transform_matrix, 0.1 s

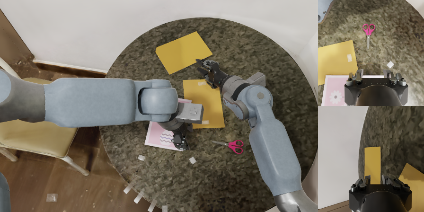R 711 -95 40, 70 49 -51, -43 -28 -86, 33. L 431 -75 36, 0 -34 -94, -99 11 -4, 58. Camera 151 0 910, 41 3 -91, 8 -100 0
right matrix: 0.568 -0.425 0.704 0.711 -0.823 -0.284 0.492 -0.095 -0.010 -0.859 -0.511 0.040; gripper: 0.033
left matrix: -0.120 -0.993 0.002 0.431 -0.934 0.112 -0.339 -0.075 0.336 -0.042 -0.941 0.036; gripper: 0.058

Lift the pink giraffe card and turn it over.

right matrix: 0.556 -0.415 0.721 0.708 -0.831 -0.275 0.483 -0.106 -0.002 -0.867 -0.498 0.076; gripper: 0.034
left matrix: -0.099 -0.995 -0.032 0.438 -0.945 0.104 -0.311 -0.080 0.313 -0.001 -0.950 0.032; gripper: 0.059
